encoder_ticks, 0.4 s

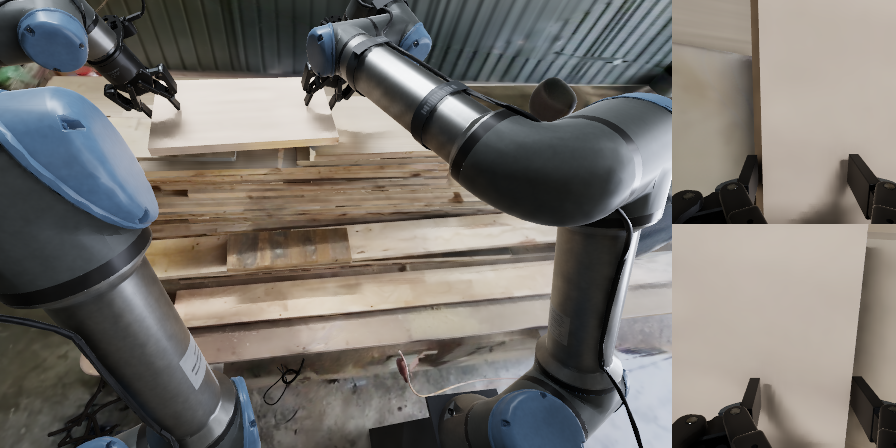R joints -66 -124 -62 -70 107 16, 738 -32 345, 9 35 -93, 19 -93 -33, 62. L joints -69 -114 -76 -76 69 12, 707 335 344, 18 -31 -93, 9 -94 33, 62. Camera 25 43 849, 55 -13 -82, -10 -99 9
1301,632,1341,1254,3260,2227,62,1264,755,1181,1179,2836,2189,62

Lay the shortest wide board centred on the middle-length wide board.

1284,643,1328,1254,3272,2207,62,1236,757,1175,1192,2832,2163,62
